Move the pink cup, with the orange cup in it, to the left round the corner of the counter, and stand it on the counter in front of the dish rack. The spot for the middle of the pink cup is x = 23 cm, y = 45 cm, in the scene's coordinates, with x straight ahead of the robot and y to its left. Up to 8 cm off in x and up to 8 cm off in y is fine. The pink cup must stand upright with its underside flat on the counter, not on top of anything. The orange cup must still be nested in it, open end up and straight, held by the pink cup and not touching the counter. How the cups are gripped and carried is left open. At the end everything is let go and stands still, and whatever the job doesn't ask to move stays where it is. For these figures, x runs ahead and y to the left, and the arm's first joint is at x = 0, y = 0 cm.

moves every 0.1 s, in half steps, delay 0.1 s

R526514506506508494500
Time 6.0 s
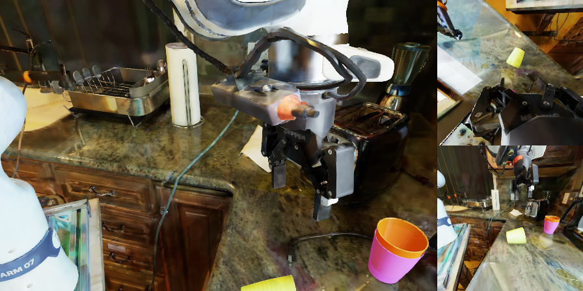C532 R527568318504598481460519590088e413459321

R553526513509516487500
R559530514511518485500
R571538514513522485500
R581540515515526483500
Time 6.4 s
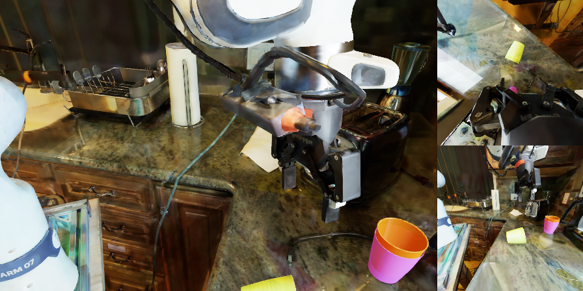C532 R533572321510598486466517593088e417459322

R575532511513524485500
R581534511513524483500
R587536513515526481500
R579532511513524483500
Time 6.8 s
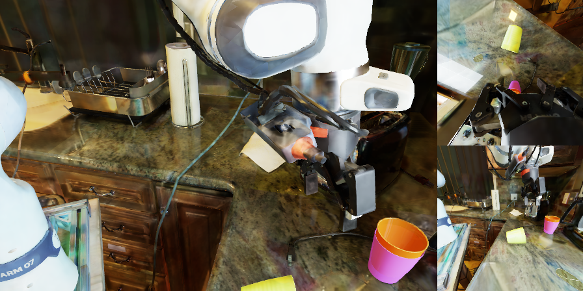C532 R543577324518598491478512597088e426460323

R581534511513524485500
R581534511513524485500
R579530511513522485500
R559522506509516489500
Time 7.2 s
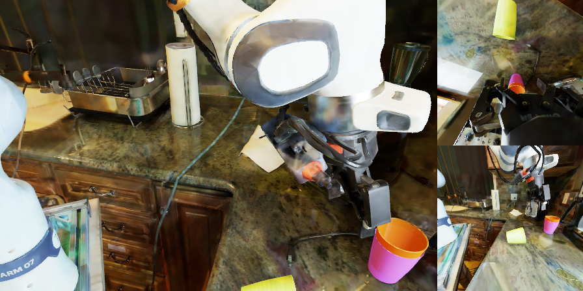C532 R553582326525597496489507599088e434461325

R551520507507514492500
R547514507507514492500
R545512507507514492500
R541512507505512492500
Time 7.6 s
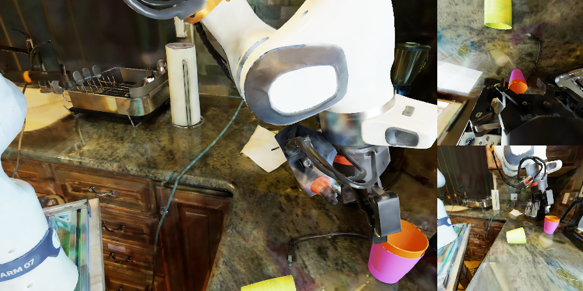C532 R559585326529596498495504600088e440463326

R537512510506510494500
R533510510506510494500
R531508510506508496500
R531508510506508496500
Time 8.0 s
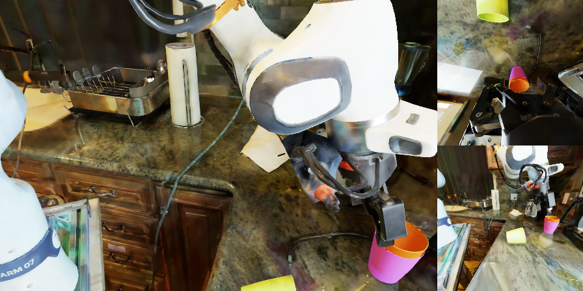C532 R562587327532595498499502600088e443464327

R529508510504508496500
R525506508504506496500
R519504509502504498500
R514502507
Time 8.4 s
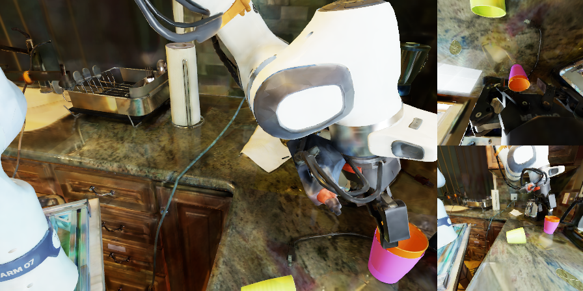C532 R564588327533594499501501600088e445465327

R512498507
R512498507
R510498505
R510500505
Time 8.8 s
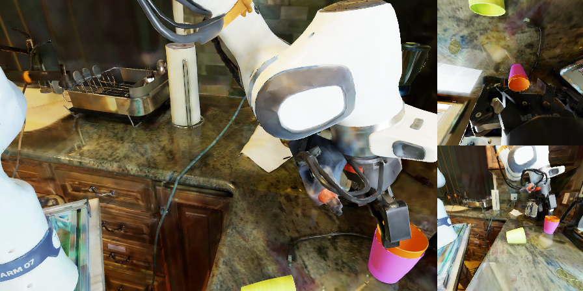C532 R565587327534594499501501600088e446465327

R506502504
R504502502
hold
hold
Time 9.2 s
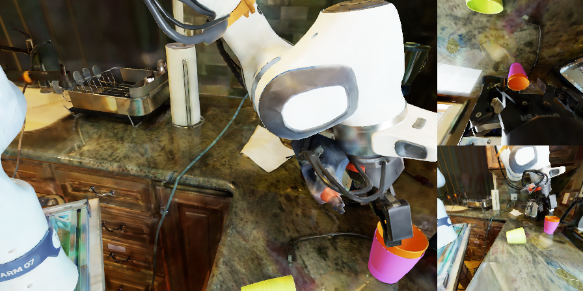C532 R566588328534594499502500600088e447466328

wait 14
R506516500
R514532501
R522548501
R532560500
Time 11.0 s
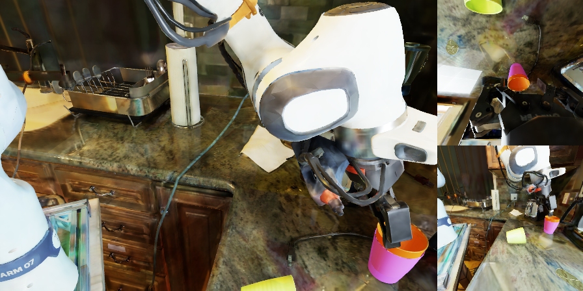C532 R566590328533594499503500600088e449467328

R538566500
R542568499
R536550498
R542538495
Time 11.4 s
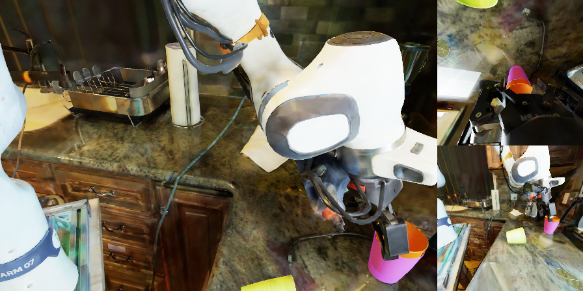C532 R569599329532595499504500600088e455470329

R546526493
R548520491
R538516492
R534514494
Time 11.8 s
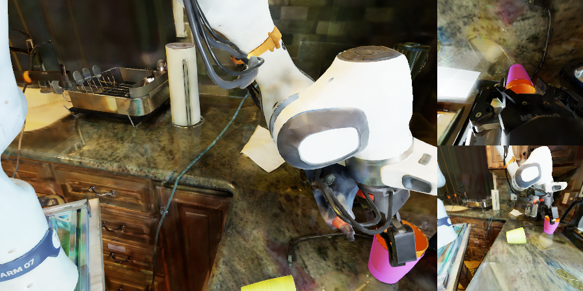C532 R574601329533594499504500600088e460473330

R532512494
R532510494
R530508494
R530510494
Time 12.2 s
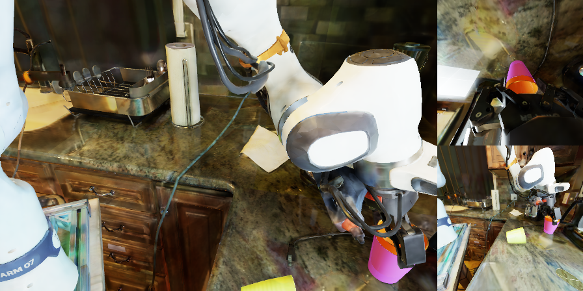C532 R577601328534594498504500600088e462474330

R528510494
R522510495
R516510495
R510510495
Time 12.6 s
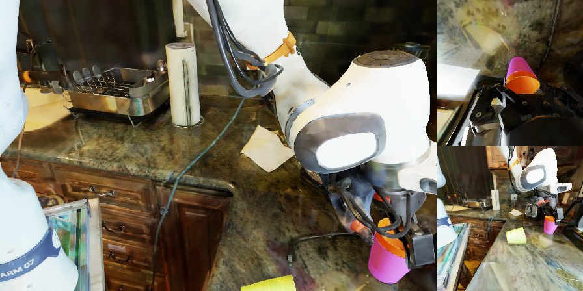C532 R580602328535594498504500600088e463476330

R506508496
R504508496
R504508496
R502508496
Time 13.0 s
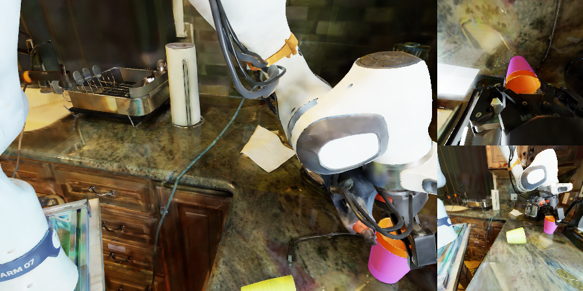C532 R580602328534594499503500600088e464476330

R502506496
hold
hold
hold
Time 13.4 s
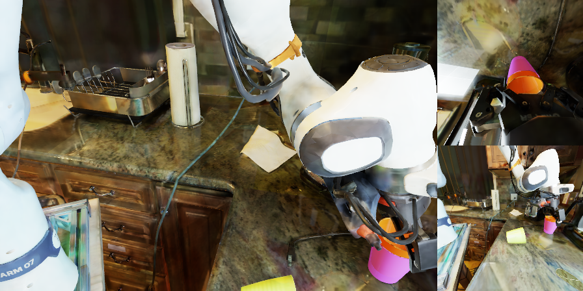C532 R581603328533594499502500600088e465477330

hold
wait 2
R498498500500502500460
R498498500500502500460
R498498500500502500460
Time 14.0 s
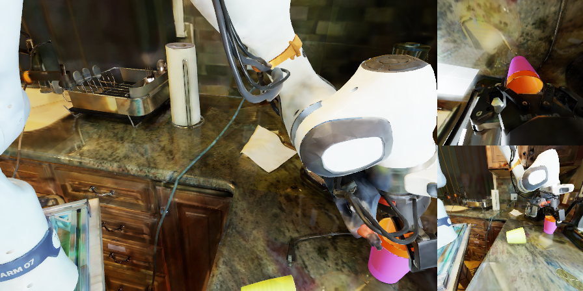C532 R581603328533594499502500600077e465477330

R498498500500502500460
R498500500500502500460
R498500500500502500460
hold
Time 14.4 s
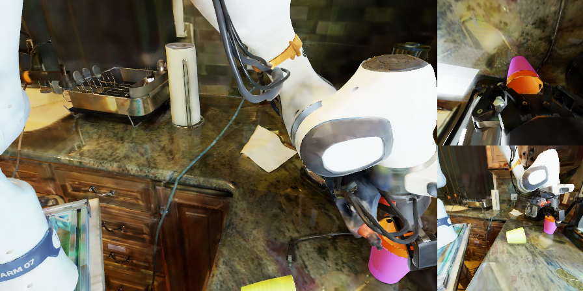C532 R581603328533594499502500600077e465476330

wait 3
R496454500
R494410500
R488368507
R483342513
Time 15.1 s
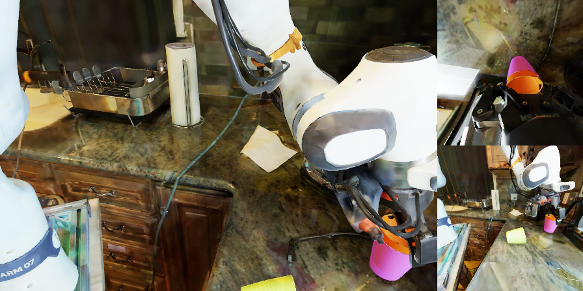C532 R581596328533594499503500600077e461474330

R483378511
R484426507
R488472499
R490500495
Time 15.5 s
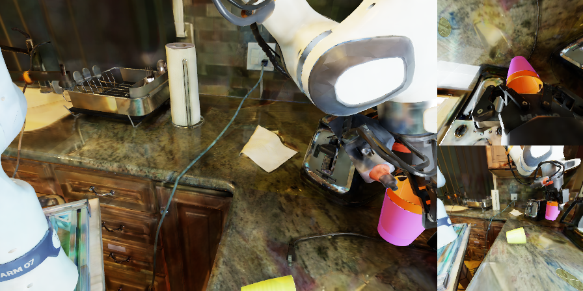C532 R580580330534594500503499600077e453469329

R492508495
R494504494
hold
hold
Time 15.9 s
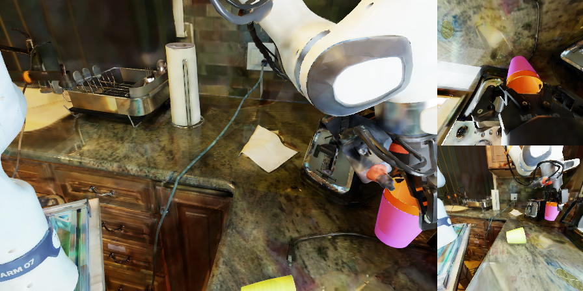C532 R579581329532595499503500600077e452468329

R502496500
R502496500
R502496502
R502496500
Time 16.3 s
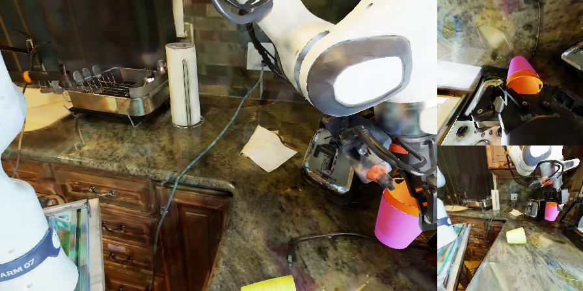C532 R579581329533595499503501600077e452468329

R502496500
hold
hold
hold
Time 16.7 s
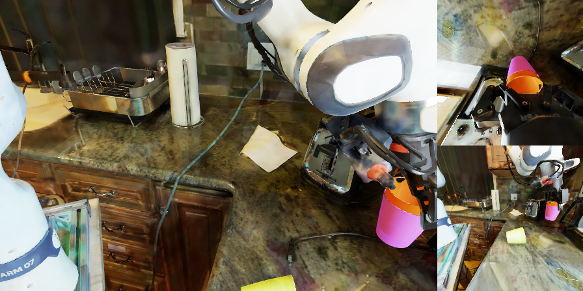C532 R579581329533594499503500600077e452468329

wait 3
R488488525500494500490
R475478548500488500490
R462476571500482500490
R451480583502480500490
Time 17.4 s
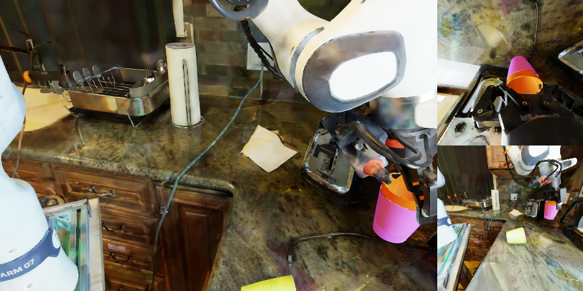C532 R577579334534594500499501600077e450467329

R447486584502480500490
R443494582500478500490
R443498580500478500490
R445502576498478500490
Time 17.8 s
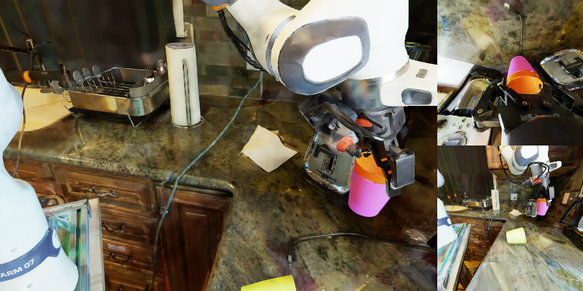C532 R570577347534594504490500599077e444465330

R443502576498478500490
R443502576500478500490
R445502574500480500490
R442502572500478500490
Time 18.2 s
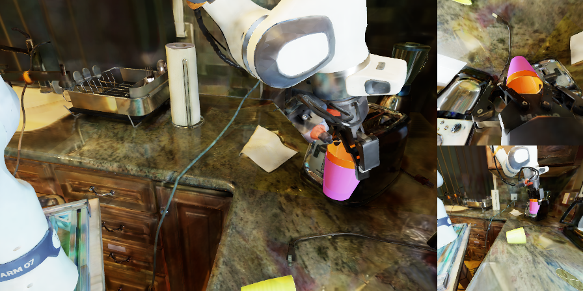C532 R561578360533594507480500598077e440463331

R440502572500478500490
R442500570500478498490
R440500570500476498490
R438500570498476498490
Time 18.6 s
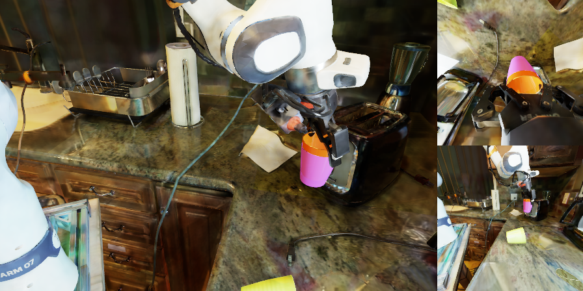C532 R552579371532594510472499596077e435462332

R438500568498476498490
R438498566498476498490
R436498566500478498490
R438498564500478500490
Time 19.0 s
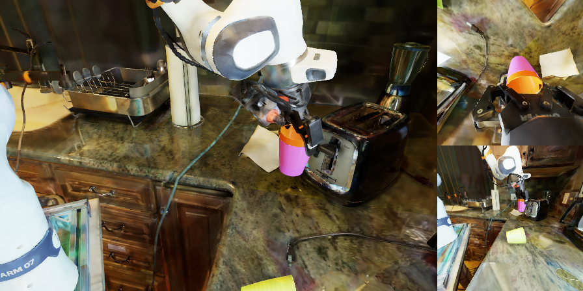C532 R543580382531594513462500592077e431461332

R436500564500478500490
R434500564500478500490
R436498564500478498490
R434498564500478498490
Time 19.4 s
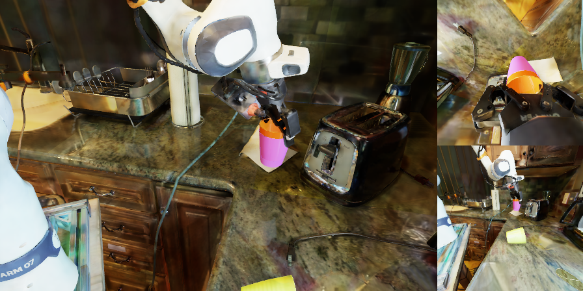C532 R532581392529594516453500588077e427460332

R432498564500478498490
R432498560500478500490
R430498561500478500490
R430498561502480500490
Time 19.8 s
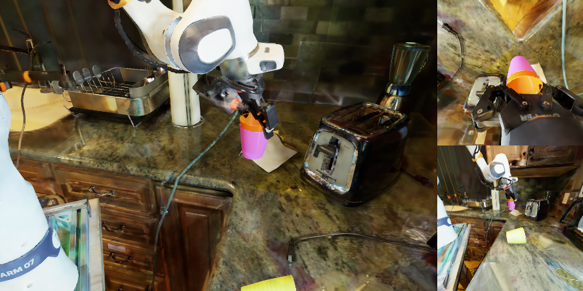C532 R523582400528594518445500583077e424460333

R430498561502480500490
R428498559502480500490
R426498559502480500490
R428498559502480500490
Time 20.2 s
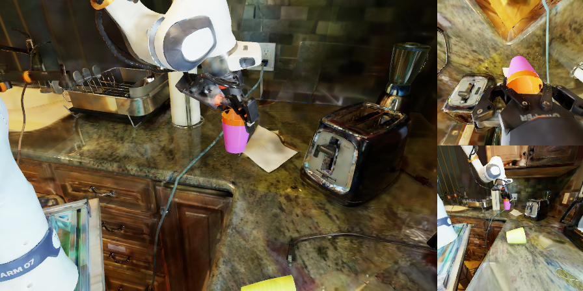C532 R510583410526594521436501577077e421459333

R425496557502480500490
R425496557502480500490
R425496555502482500490
R423498555502482500490
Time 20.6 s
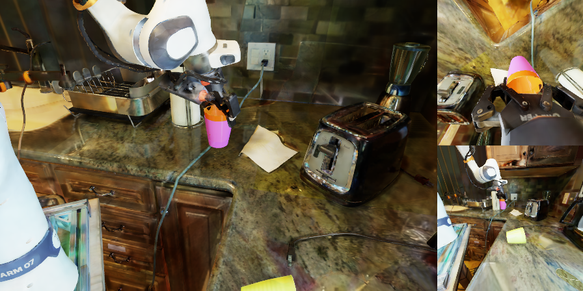C532 R499583419524594523428501570077e418459333

R421498555502482500490
R421498553502482502490
R419498553504484502490
R419498551504484502490
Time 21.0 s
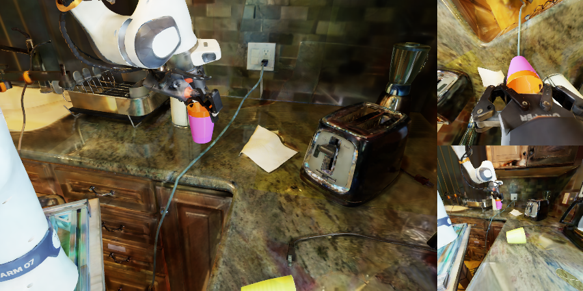C532 R487584426521594526422501562077e416459333

R421498549502482502490
R419498549502482502490
R417496549502482500490
R417496547502484500490
